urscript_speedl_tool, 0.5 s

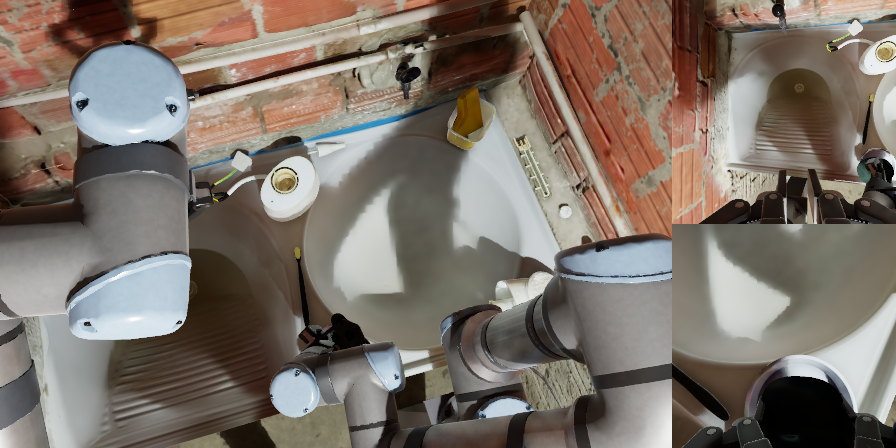R 8 1126 115, 23 93 30, 71 5 -70, 56. L -217 620 204, -25 97 1, 93 24 29, 20. Camera 1201, 0 95 32, 100 0 0

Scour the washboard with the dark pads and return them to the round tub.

speedl(in_tool([0.018, 0.001, 0.050, 0.00, 0.00, 0.00]), a=5) # right
rq_move(211) # right
speedl(in_tool([0.000, 0.000, 0.000, 0.00, 0.00, 0.00]), a=5) # left
rq_move(197) # left
